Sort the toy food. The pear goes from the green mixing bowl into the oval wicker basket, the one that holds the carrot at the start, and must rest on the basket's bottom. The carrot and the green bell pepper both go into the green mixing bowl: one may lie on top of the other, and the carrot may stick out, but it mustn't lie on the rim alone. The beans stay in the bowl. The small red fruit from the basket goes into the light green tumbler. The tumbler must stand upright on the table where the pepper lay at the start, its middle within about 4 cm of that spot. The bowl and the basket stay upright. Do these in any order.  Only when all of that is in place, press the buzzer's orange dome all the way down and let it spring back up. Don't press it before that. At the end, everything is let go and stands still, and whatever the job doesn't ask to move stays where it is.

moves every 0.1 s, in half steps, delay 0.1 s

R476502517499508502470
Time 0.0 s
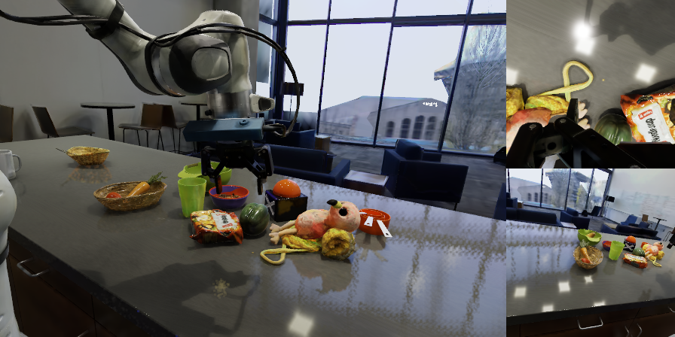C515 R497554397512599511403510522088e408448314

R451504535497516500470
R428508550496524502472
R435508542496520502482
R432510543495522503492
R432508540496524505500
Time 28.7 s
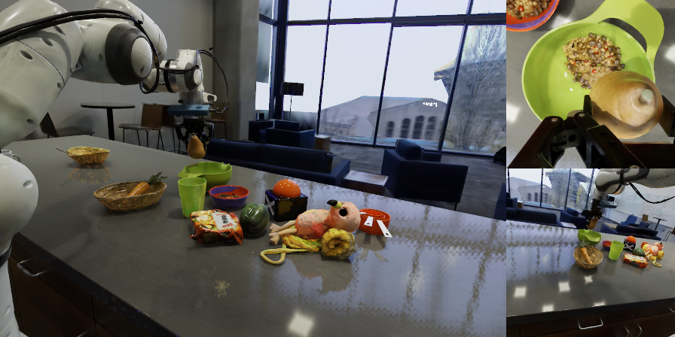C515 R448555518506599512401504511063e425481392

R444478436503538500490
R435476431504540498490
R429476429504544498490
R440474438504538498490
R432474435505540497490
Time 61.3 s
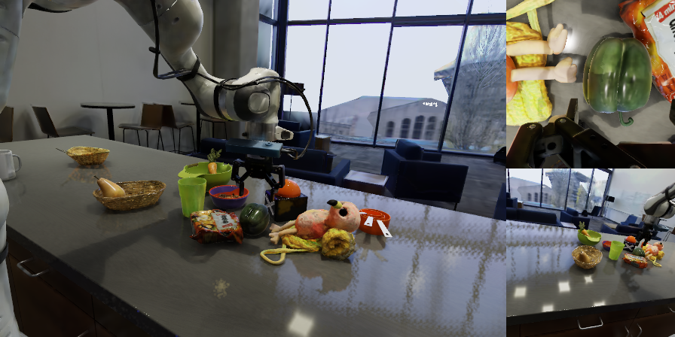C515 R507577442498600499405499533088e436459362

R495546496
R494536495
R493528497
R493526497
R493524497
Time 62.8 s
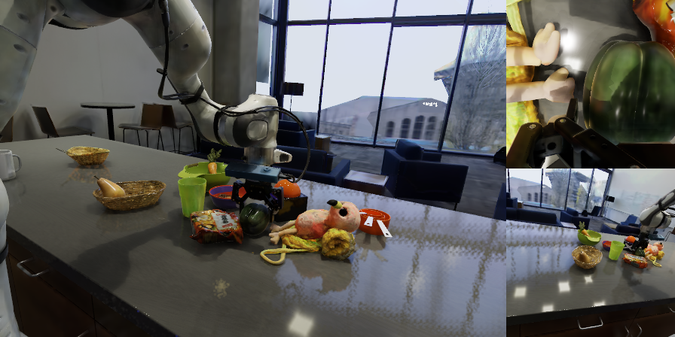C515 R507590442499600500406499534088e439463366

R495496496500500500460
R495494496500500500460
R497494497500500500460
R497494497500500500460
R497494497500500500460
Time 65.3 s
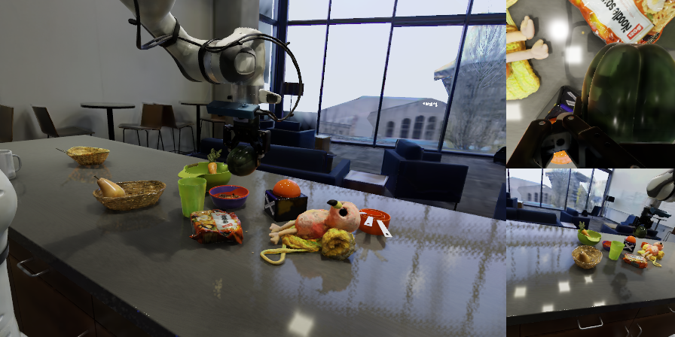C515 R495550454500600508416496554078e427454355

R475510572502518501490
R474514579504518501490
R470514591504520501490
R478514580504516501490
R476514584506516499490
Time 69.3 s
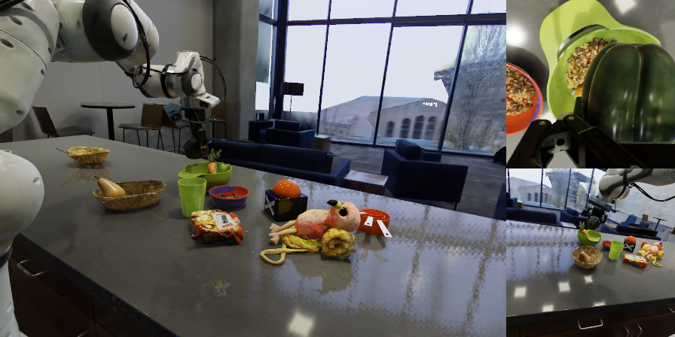C515 R454556519508597523459482590078e422475389

hold
R497496497
R498498496
R498498496
R499500494
R499500494
R498500496
R498500496
R498500496
R498500496
R498500496
R498500496
R498500496
R498498496
R498498496
R498498496
R500498497
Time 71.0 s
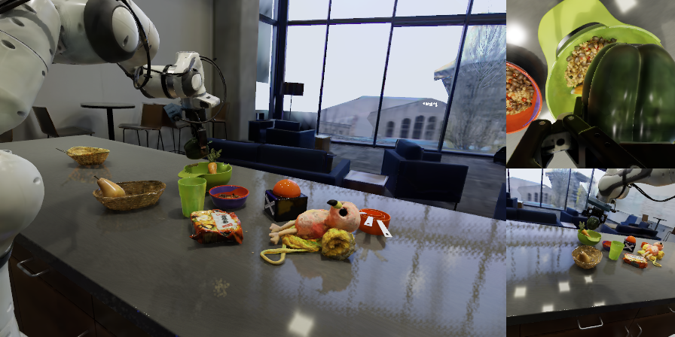C515 R454556519508597523459482590078e422476389

hold
hold
hold
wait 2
R502530510
R506558515
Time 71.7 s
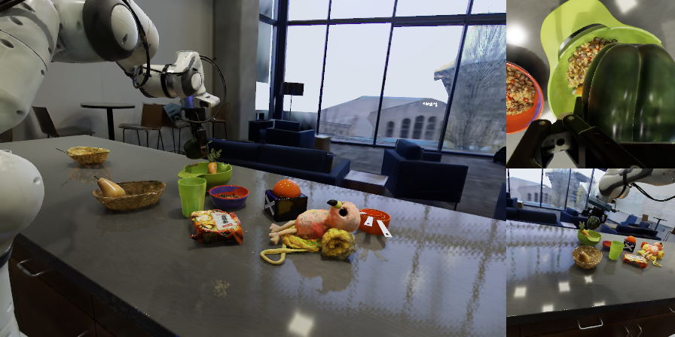C515 R453556518508597522459483590078e422476389

R507582523
R510598532
R512598536
R511588537
R511566534
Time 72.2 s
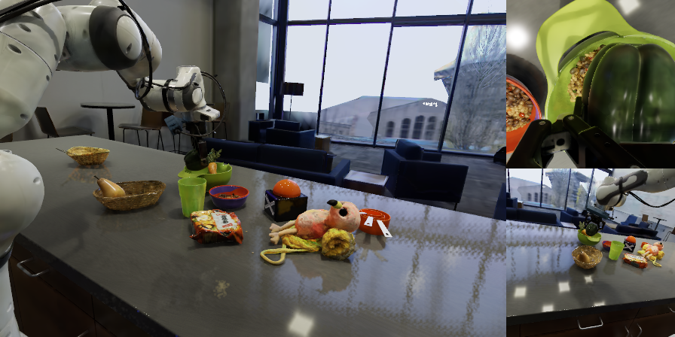C515 R454571519508597521459484590078e422480392

R511550534
R511540534
R511534534
R511532534
R509528533
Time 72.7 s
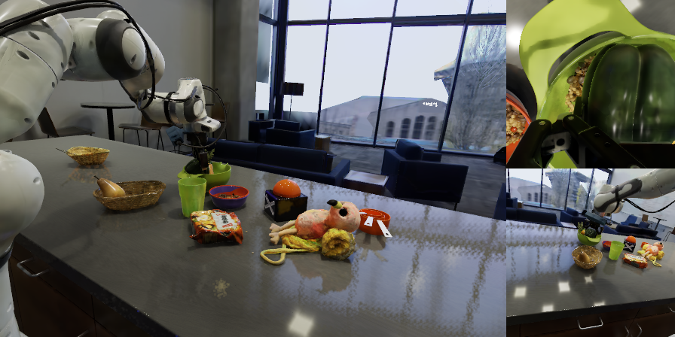C515 R454578520509597521459484590078e423484395

R509528533
R509526533
R509526533
R509526533
R510522532
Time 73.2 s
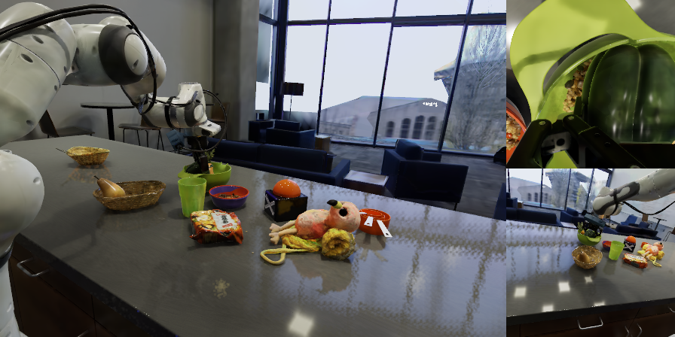C515 R455581521509597521459484590078e423486396

R509516530
R507512529504502501514
R509510528504502501510
R507508526504502501510
R507508523503500503506
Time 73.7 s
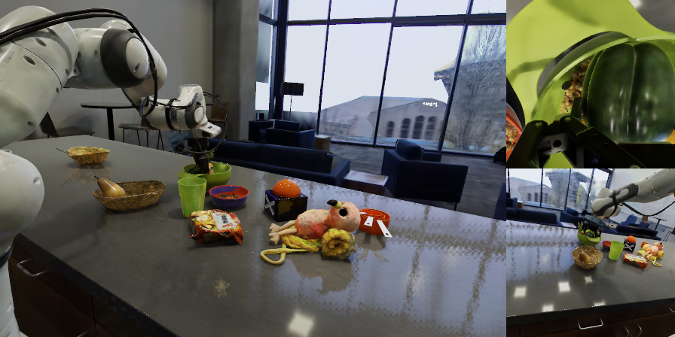C515 R455582522509597521459484590088e423487397

R504504521
R503500515
R501498508
R497496500
R495496496
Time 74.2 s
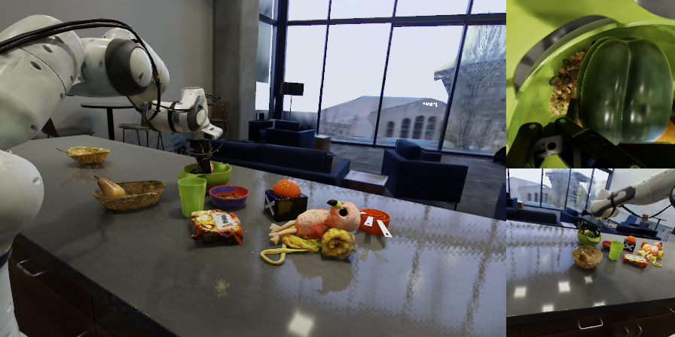C515 R456584526509597523460482590088e424491399

R495496493
R495498493
R496498492
R496498492
R496498492
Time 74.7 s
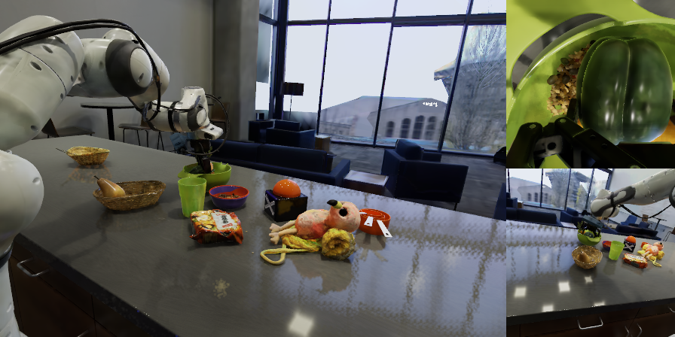C515 R456583526508597523460482590088e424491399

R498496493
R499496494
R499496494
R498496496
R498496496
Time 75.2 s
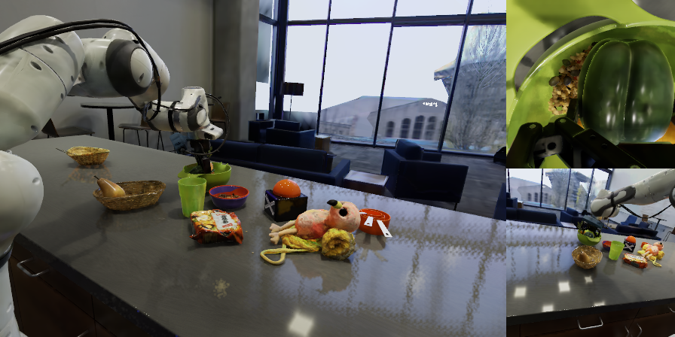C515 R456583525508597523459482590088e424491399

R498498496
hold
R500502497
R500502497
R500502497
R500502497
hold
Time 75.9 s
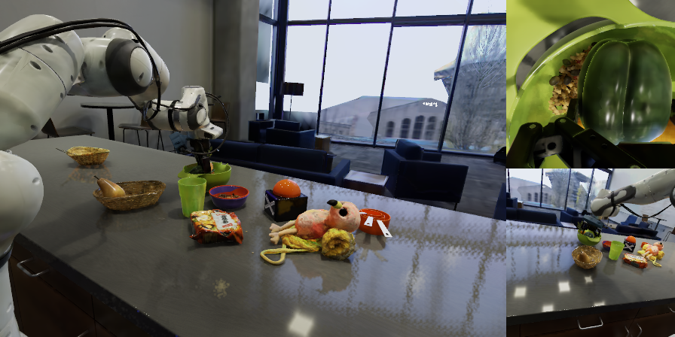C515 R456583525508597522459483590088e424490399

hold
hold
R498472493
R496444486
R492406478
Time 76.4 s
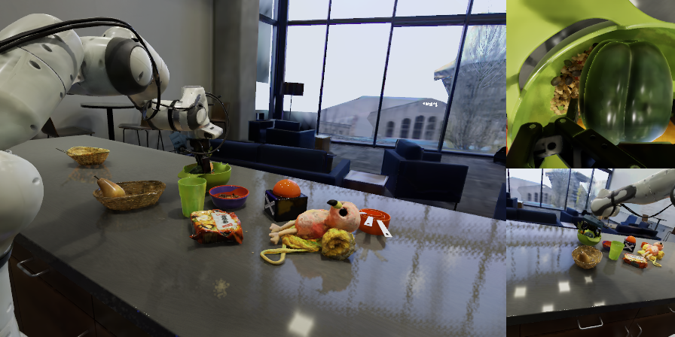C515 R456581525508597523459482590088e424488397

R488376467
R486366445491494498460
R482368426481488498460
R484406409478486498460
R489440403480484496464
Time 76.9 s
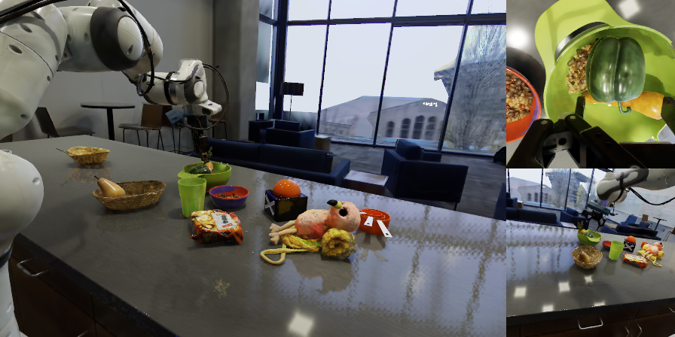C515 R453558516506598518456487589066e422477390

R494470400481486495474
R498492398481486495483
R501500395479486494492
R505502393481486492500
R506502391482486493500
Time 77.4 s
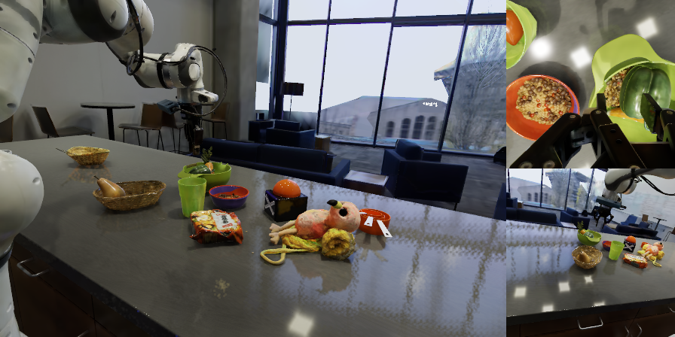C515 R450554498504600506448497586040e420467380

R508500395484486492500
R510496402485488493500
R512494422488490493500
R512502438491492492500
R513508452492492494500
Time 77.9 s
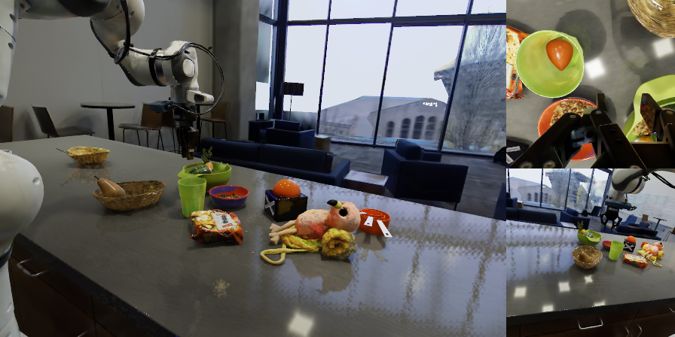C515 R449554482504600497442505581040e419460372

R513512462494492492500
R516512471494494492500
R516508480496494492500
R516506487496496492500
R516504490496496492500
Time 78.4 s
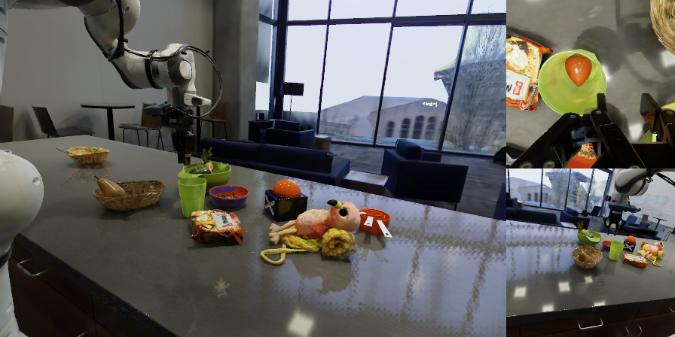C515 R448558474504600492439509579040e418458368

R515502491498496493500
R513502493498496493500
R514498496498496493500
R514496501499498492500
R516492505501498493500
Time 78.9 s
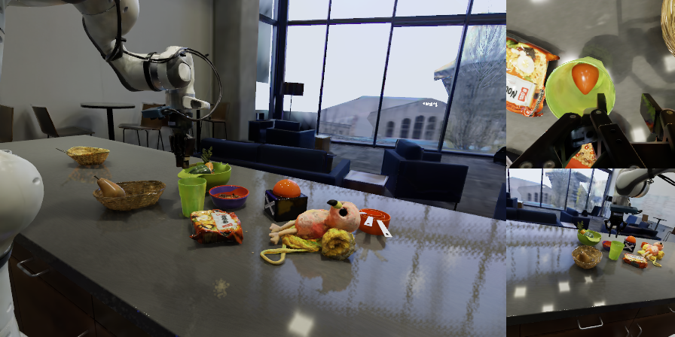C515 R447559471504599490438510578040e418457367

R516492508501498493500
R517492511501498493500
R517492511501498493500
R514492511501500493500
R510494513
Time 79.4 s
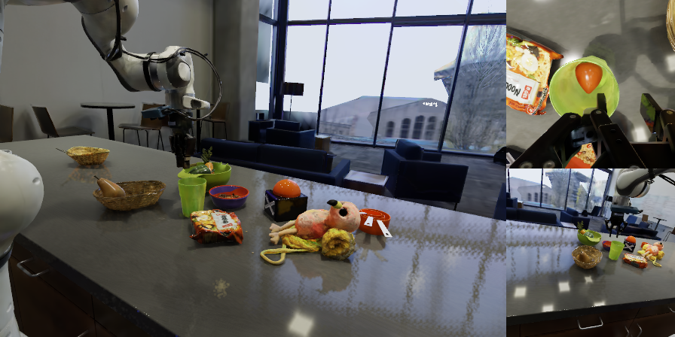C515 R449559471506599490437512577040e418457367

R507496513
R504498511
R504502508
R502504507
R502506504
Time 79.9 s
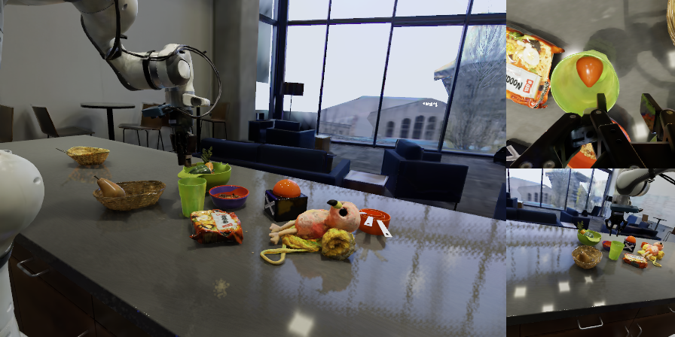C515 R449557472508599491437512577040e418457367

R502506504
R502506504
R500504503
hold
hold
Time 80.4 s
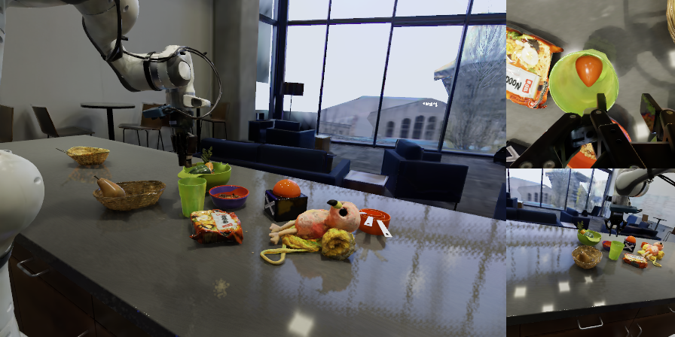C515 R449558473508599490438512577040e418458368

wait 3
R501524496
R502544494
R503558493
R504556495
R505552497
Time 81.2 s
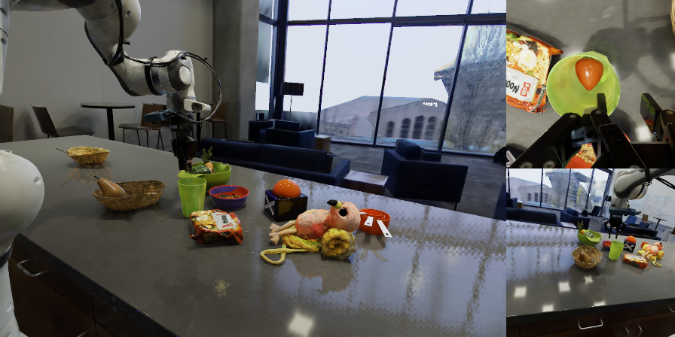C515 R450564472507599488438514577040e418459370

R503542497
R504536495
R504530495
R504524495
R503524497
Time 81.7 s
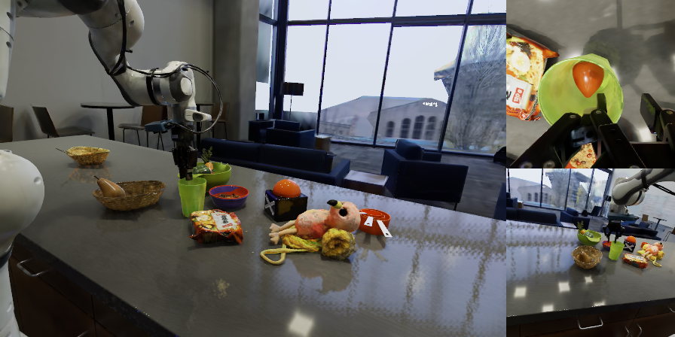C515 R450569472507599488438514577040e419460372

R503524497
R503526497
R503524497
R503520497
R503514497
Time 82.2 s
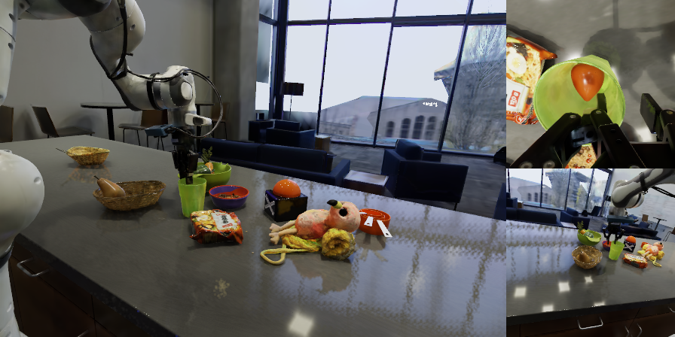C515 R450572472507599488438514577040e419461373

R503510497
R503506497
R503506497506500499460
R501506496504500501460
R501502493503500500463
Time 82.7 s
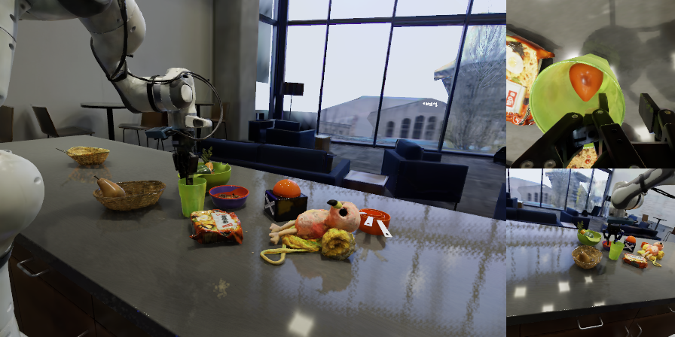C515 R451574472508599490438513577027e419461373

R501496493502500501472
R499492494502500501482
R498492496502500501491
R497492497502500501495
R496496499500500500495
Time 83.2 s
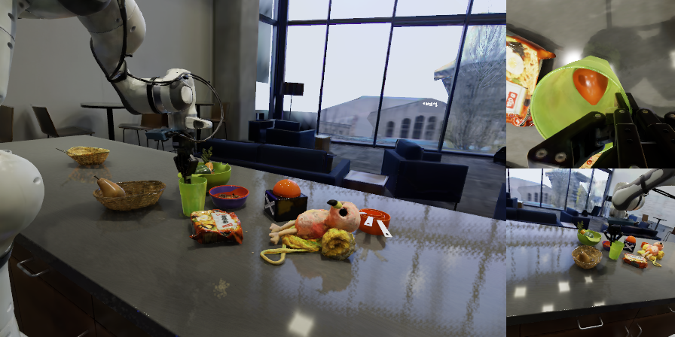C515 R451574471508599490438512577005e419460372

R496498499500498500495
hold
hold
hold
hold
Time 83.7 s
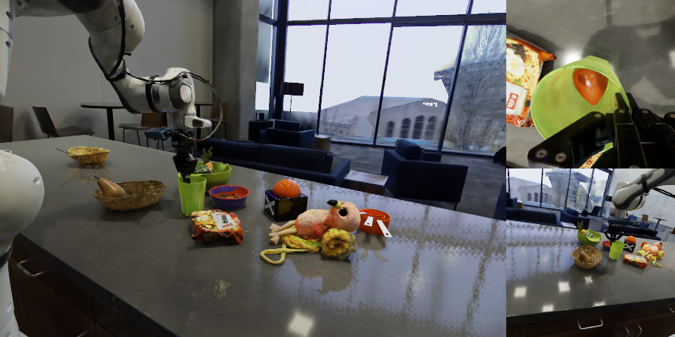C515 R450573471508599490438512577005e419460371

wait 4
R502476501
R502450501
R521412494
R538384482
R562400468
R578430458
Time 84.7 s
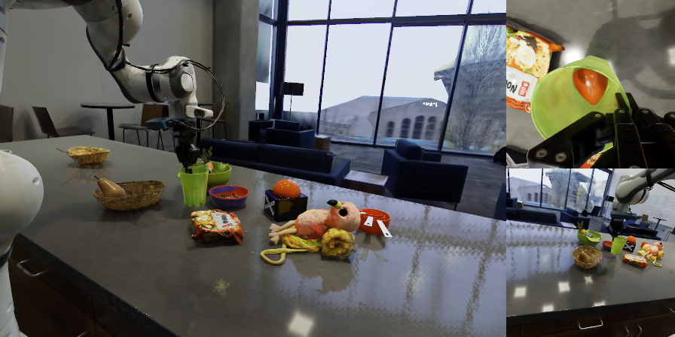C515 R454561470508599492438511577005e419458367

R586464451
R568488460495500503495
R566500461495500503495
R565502458495500503495
R572502453
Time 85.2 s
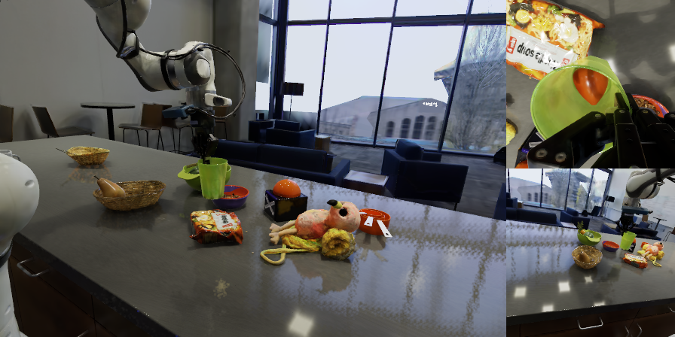C515 R470557463508599492438511578005e422456363

R558500460
R561498460
R564498462
R572498458
R559498465
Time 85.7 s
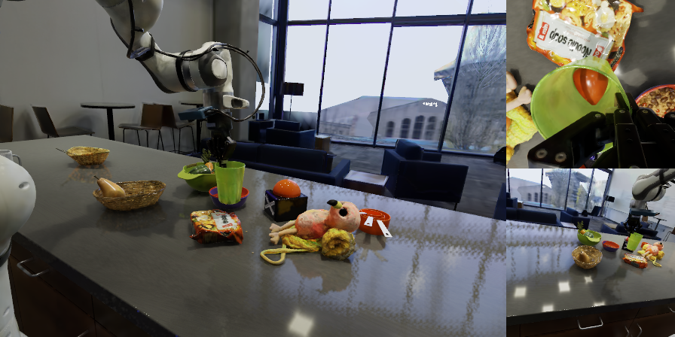C515 R483557456508599491438513578005e424456361

R562506465
R562516468
R571526467
R557524477
R540544489
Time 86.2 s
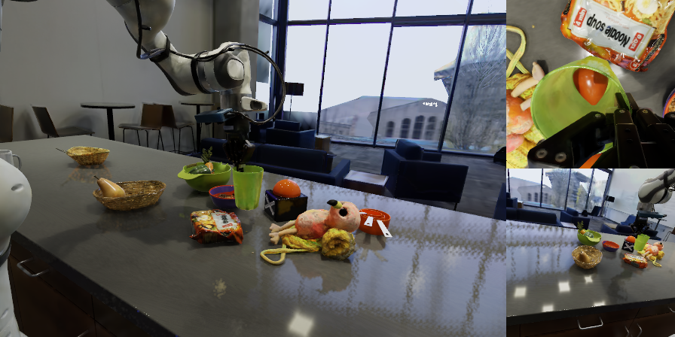C515 R496558448508599490438513578005e427456361

R523556500
R511564506
R509562508
R509550508
R508540509
